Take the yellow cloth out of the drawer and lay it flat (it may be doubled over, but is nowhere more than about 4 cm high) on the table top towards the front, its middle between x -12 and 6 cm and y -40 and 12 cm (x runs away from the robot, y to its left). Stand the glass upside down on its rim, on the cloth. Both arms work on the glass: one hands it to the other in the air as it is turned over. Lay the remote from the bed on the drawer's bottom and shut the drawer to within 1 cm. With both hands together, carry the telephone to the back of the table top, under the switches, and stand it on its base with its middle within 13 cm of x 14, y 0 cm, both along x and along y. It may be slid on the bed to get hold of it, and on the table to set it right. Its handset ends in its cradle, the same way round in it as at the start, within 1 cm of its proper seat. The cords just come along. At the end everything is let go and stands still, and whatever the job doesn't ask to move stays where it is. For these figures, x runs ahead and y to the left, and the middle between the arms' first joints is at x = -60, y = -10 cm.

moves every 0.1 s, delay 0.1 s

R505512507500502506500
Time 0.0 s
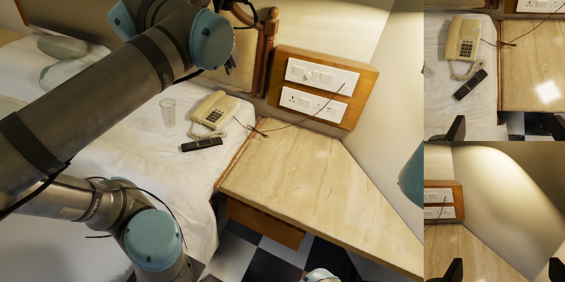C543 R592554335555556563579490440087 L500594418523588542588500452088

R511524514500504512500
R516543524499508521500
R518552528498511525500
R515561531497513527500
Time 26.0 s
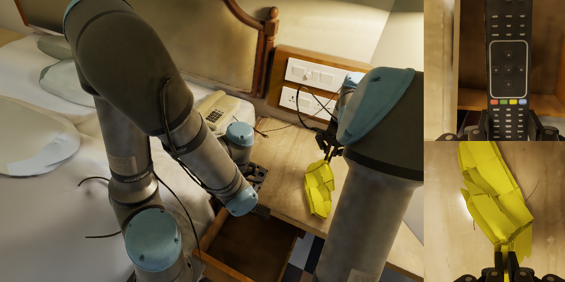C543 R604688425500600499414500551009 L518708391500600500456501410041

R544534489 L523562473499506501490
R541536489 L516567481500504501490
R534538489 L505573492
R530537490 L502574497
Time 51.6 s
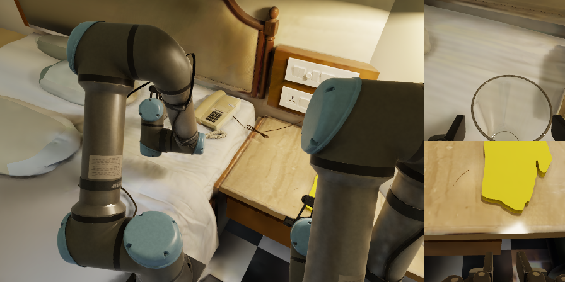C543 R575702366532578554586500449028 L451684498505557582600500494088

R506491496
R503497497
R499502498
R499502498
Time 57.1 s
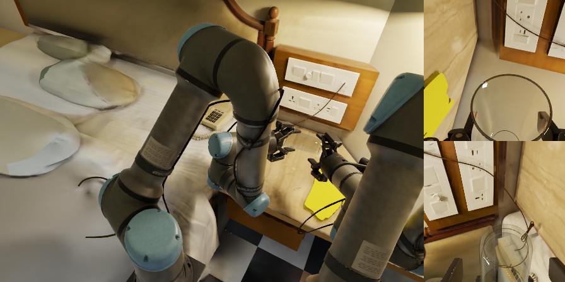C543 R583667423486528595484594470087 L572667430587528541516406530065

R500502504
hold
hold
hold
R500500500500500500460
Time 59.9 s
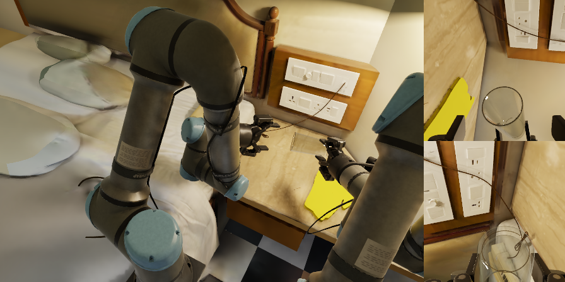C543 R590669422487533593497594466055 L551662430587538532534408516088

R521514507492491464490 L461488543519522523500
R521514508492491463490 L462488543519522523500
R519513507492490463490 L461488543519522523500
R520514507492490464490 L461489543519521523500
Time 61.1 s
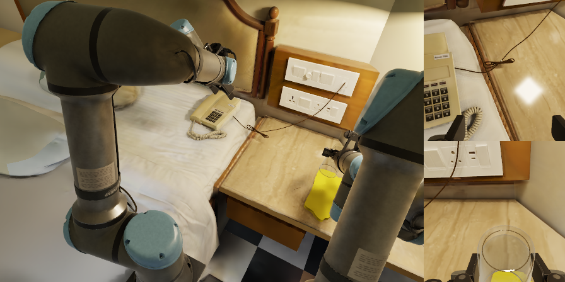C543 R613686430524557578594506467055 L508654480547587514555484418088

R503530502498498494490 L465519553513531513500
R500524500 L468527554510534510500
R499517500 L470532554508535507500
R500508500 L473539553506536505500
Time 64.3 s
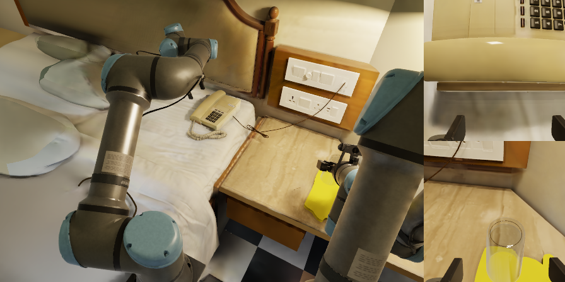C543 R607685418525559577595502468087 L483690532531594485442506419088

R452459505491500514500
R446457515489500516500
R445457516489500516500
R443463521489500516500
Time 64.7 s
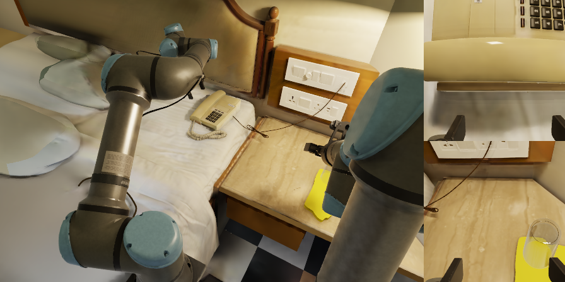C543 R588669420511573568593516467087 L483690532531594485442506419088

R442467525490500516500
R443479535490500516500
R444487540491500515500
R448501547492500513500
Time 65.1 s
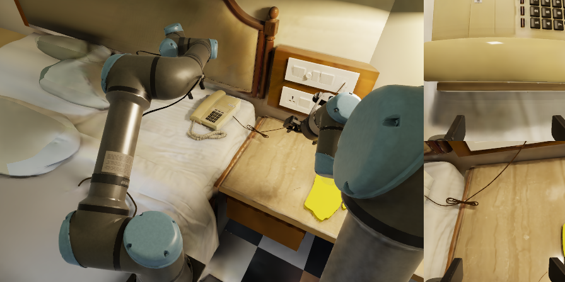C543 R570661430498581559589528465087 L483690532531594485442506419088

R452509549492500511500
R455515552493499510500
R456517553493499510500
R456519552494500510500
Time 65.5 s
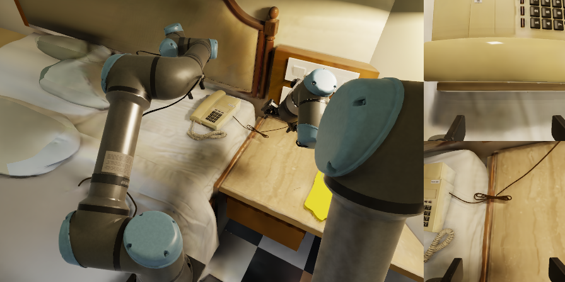C543 R553664448486585551585537462087 L483690532531594485442506419088

R457519553493500510500
R457519552493500509500
R457518553493500509500
R456519552494500509500
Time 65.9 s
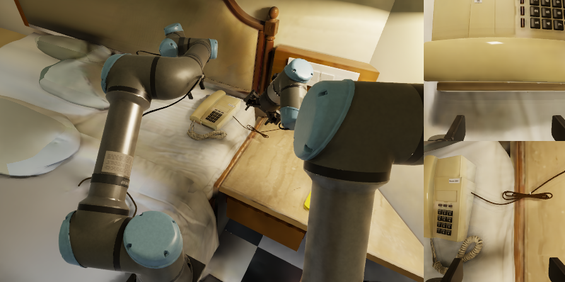C543 R538670467475586544580544459087 L483690532531594485442506419088

R456519553494500510500
R457519552493500510500
R457519553493500510500
R459518549494500509500
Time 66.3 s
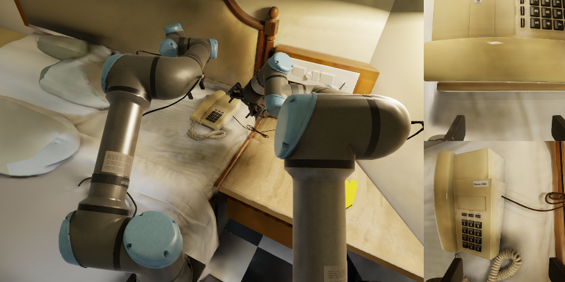C543 R522676486465586538574550455087 L483690532531594485442506419088

R461518546494500508500
R472513533495500506500
R481510523497500504500
R492505508
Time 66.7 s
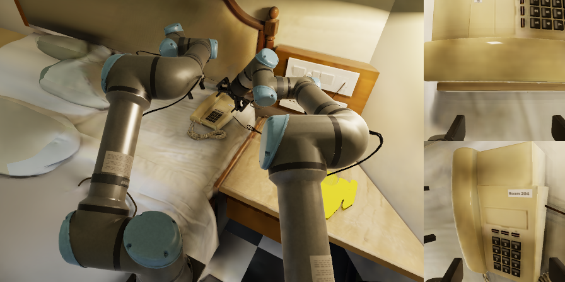C543 R510681501457584532569554451087 L483690532531594485442506419088

R495502503
hold
hold
hold
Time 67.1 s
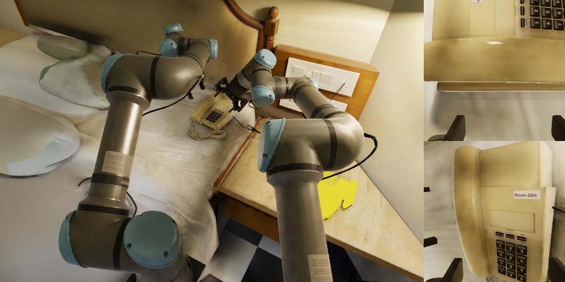C543 R509683503456584532568554451087 L483690532531594485442506419088

hold
R505508510 L504509498
R510516520 L507519495
R511530523 L510531493
R508537518 L511535493
R503536509 L508529495
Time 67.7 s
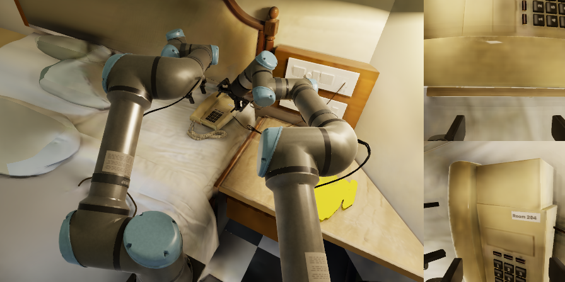C543 R511688509456584532568554451087 L484696530531594485442506418088

R500529505 L506524495
R498518502 L505514496
R497512502 L505511496
R497505502 L505507497
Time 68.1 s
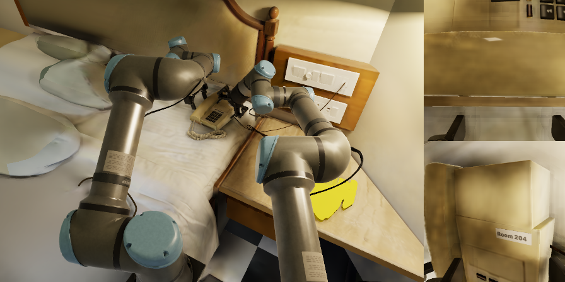C543 R511697511456584532568554451087 L486703529531594485442506419088

R497504501 L505505497
R497503501 L505504497
R497503501 L505503497
R498503501 L504501498
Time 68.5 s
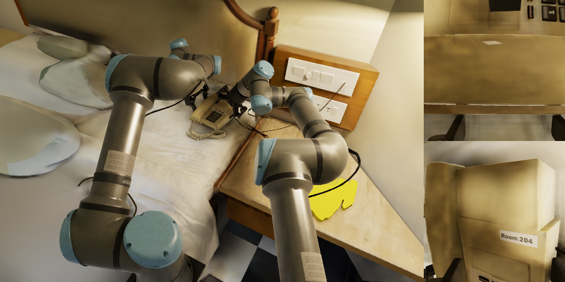C543 R510698512456584532568554451087 L487704528531594485442506418088

R498502501 L504500499
R499503500 L503501499
R499503500 L503501499
R499502499 L503501499
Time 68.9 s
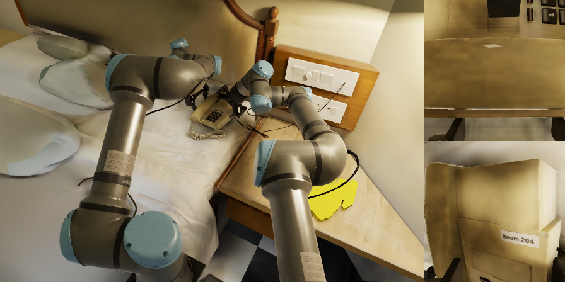C543 R510698512456584532568554451087 L487704528531594485442506418088

R498502499 L503500499
R499502499 L503500499
L503501499
L502501499
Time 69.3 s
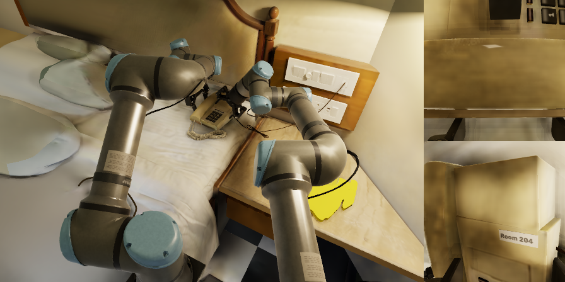C543 R510698512456584532568554451087 L487704528531594485442506418088

L502501499
L502501499
L502500499
L502500499
L502501499
L502501499
R498500501 L503501499
R497500501 L504501498
R498491501 L504491498
R498481500 L505482498
R502476498 L509478496
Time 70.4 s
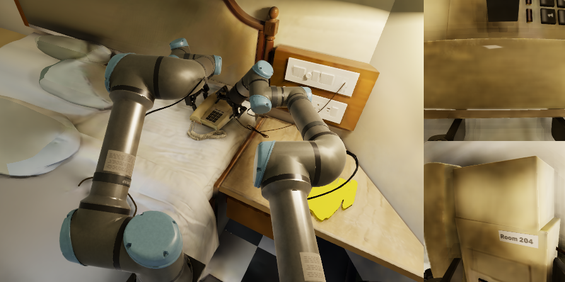C543 R510698512456584531568554451088 L487703528531594485443506418088

R506474496 L513480495
R515483491 L521488490
R520488488 L527493486
R529493484 L535498482
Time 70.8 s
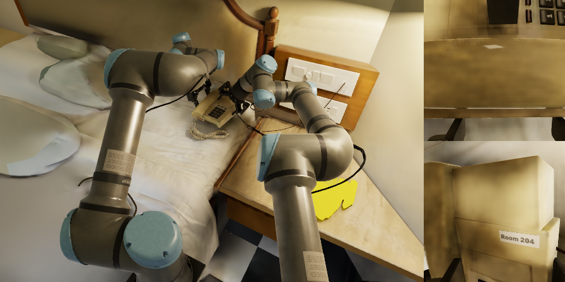C543 R514692510457584531568554450088 L491697525531594485442506418088

R532493482 L539498480
R535494480 L542500479
R535494480 L542499479
R535495480 L542499479
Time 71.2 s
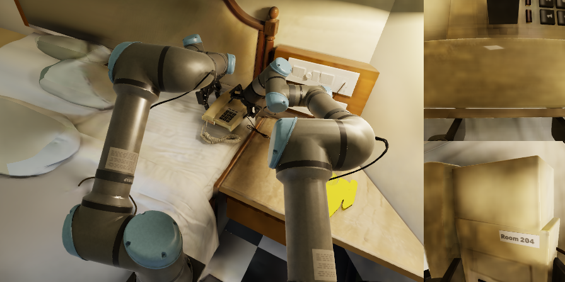C543 R526692503457584531568554450088 L504697519531594485443506418088

R535495480 L542499478
R535495480 L541499479
R535495480 L542499478
R535495480 L541499479
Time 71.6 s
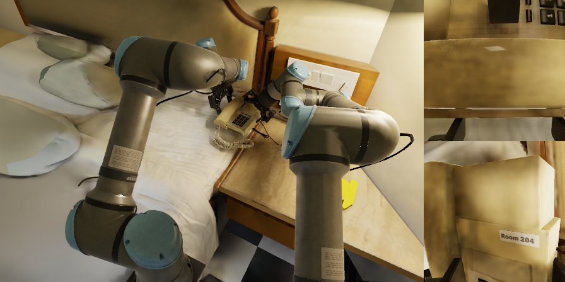C543 R541691495457584531568554450088 L519697510531594485442506418088

R535495480 L542499478
R535495480 L541499479
R535495481 L542499478
R535496480 L541499478
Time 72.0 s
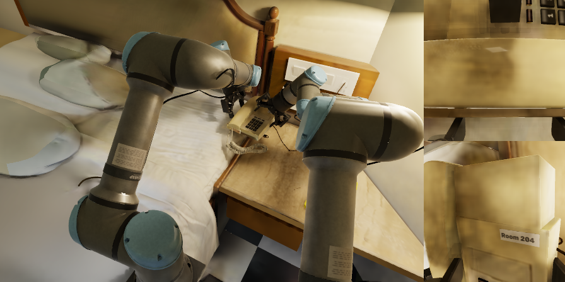C543 R554691487457584531568554451088 L532697503531594485443506418088

R535496480 L541499478
R535496480 L541499478
R535496480 L542499479
R535497480 L541500479
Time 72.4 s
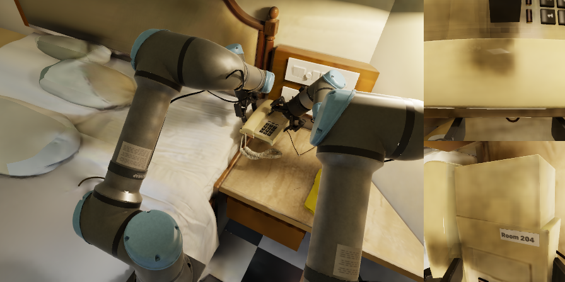C543 R568691480457584532568554451088 L546697495531594485443506418088

R534498480 L540501479
R528504484 L535507481
R524509486 L530512484
R515518491 L521520489
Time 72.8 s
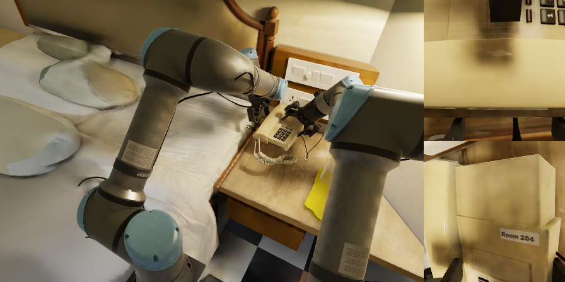C543 R580693473457584532568554451088 L557698489531594485443506418088

R510523493 L516527491
R503527497 L509531495
R500529498 L506532496
R497529499 L503532497
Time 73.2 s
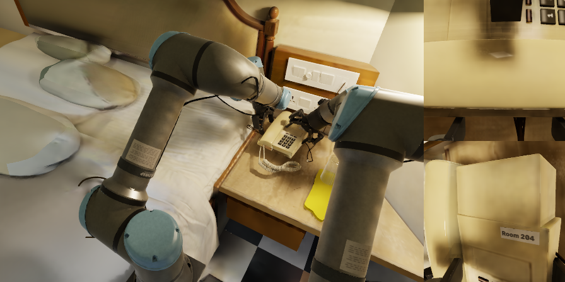C543 R583700472457584532568554451088 L560706487531594485443506418088

R497529500 L503531497
R497523500 L504525498
R497517500 L504519498
R497509500 L504513498
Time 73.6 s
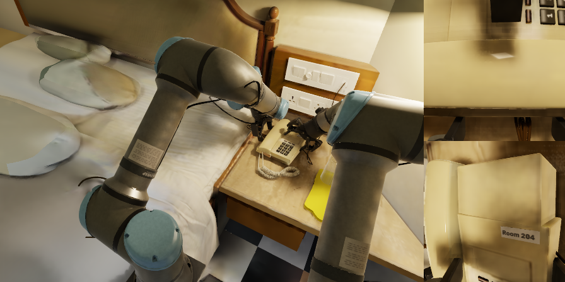C543 R583711472457584532568554451088 L560716487531594485443506418088

R497507500 L504510498
R497504500 L504506498
R497503500 L504504498
R497501500 L504502498
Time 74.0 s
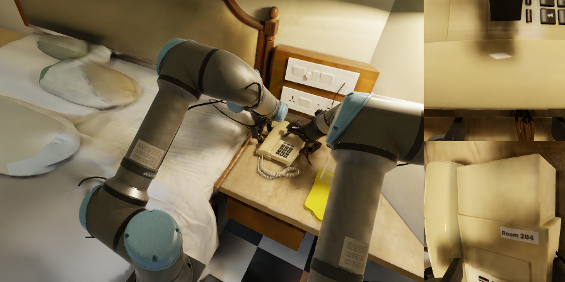C543 R583712472457584532568554451088 L560718487531594485443506418088

R497500500 L503502498
R497500500 L504502498
R497500500 L504502498
R497500500 L504502498
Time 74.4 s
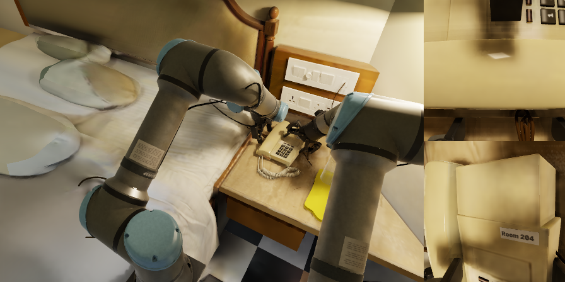C543 R583712472457584532568554451088 L560718487531594485443506418088

R497500500 L504501498
R497500500 L504501498
R497500500 L503502498
R497500500 L504502498
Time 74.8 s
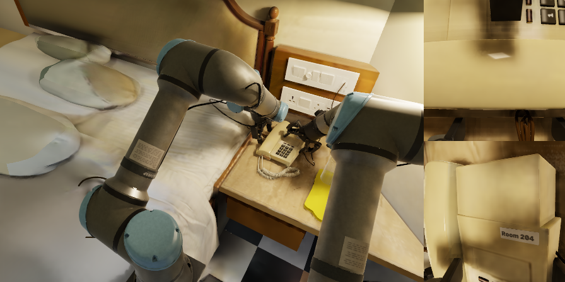C543 R583712472457584532568554451088 L560718487531594485443506418088

R497500500 L504501498
R497500500 L504501498
R497500500 L503501498
R497500500 L503501498
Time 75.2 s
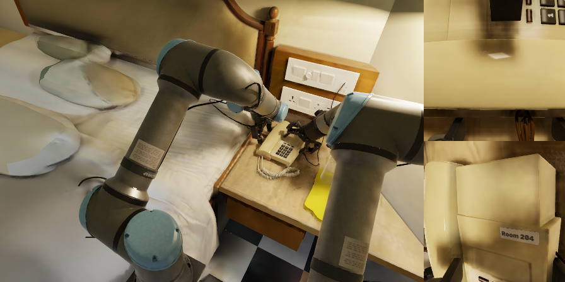C543 R583712472457584532568554451088 L560718487531594485443506418088

R497500500 L504501498
R497500500 L504501498
R497500500 L504501498
R497500500 L504501498
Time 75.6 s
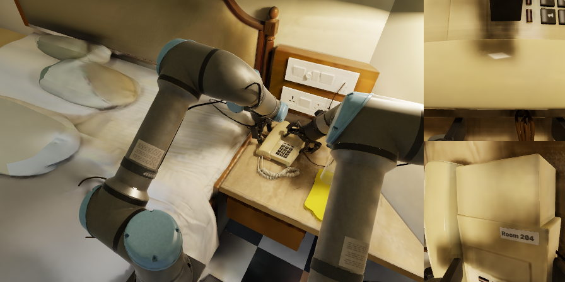C543 R583712472457584532568554451088 L560718487531594485443506418088

R497500500 L503501498
R501499497 L500501501
R505499494 L496501503
R508487491 L493490505
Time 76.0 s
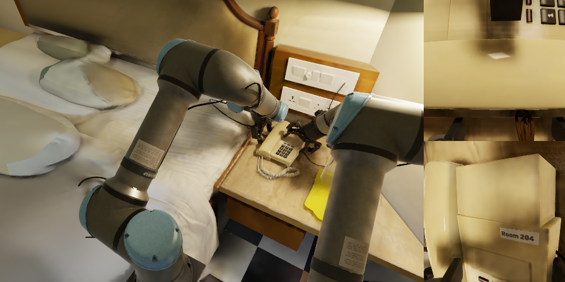C543 R583713471456584532568554451087 L561718488531594485442506419088

R510474491 L490482506
R502458485 L490463507
R494453479 L490452508
R491459480 L492457506
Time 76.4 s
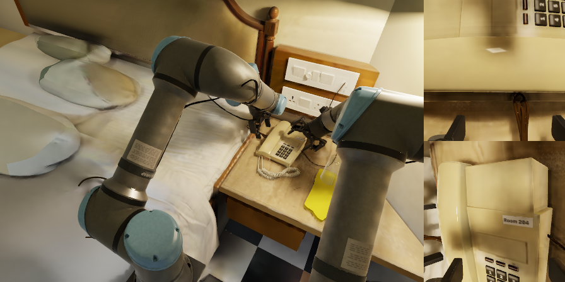C543 R584703467456584532568554451087 L557710489531594485442506419088

R493471486 L495470504
R497487494 L498488502
R499494497 L499494501
hold
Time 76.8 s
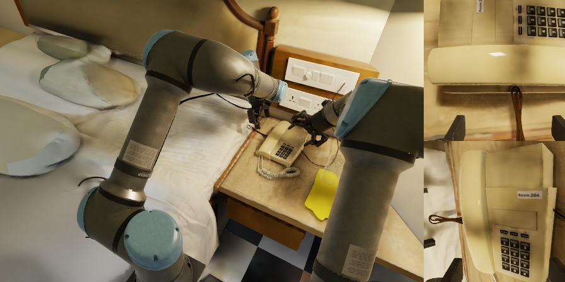C543 R582694462456584532568554451087 L556700491531594485442506419088

hold
hold
hold
hold
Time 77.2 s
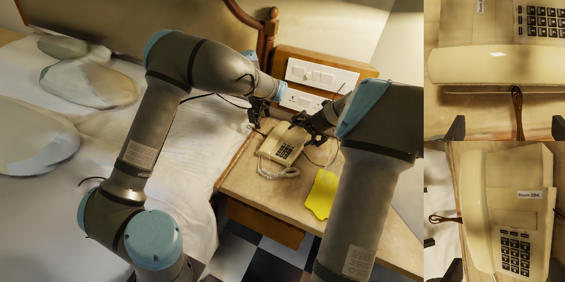C543 R582694462456584532568554451087 L556700491531594485442506419088

hold
hold
hold
hold
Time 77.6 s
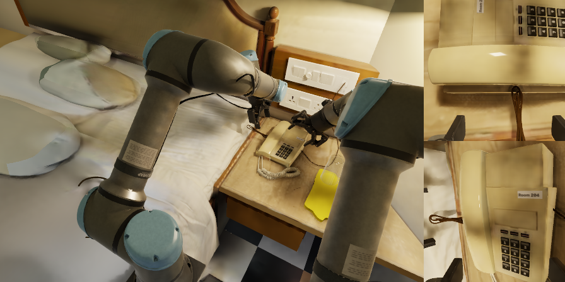C543 R582694462456584532568554451087 L556700491531594485442506419088

hold
hold
hold
hold
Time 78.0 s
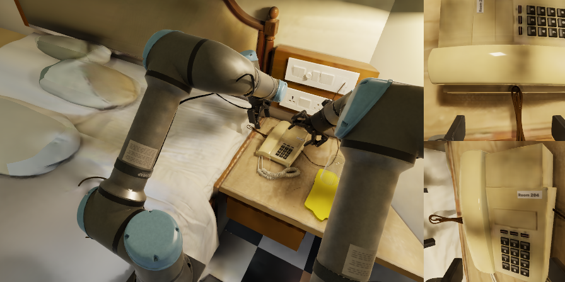C543 R582694462456584532568554451087 L556700491531594485442506419088

done
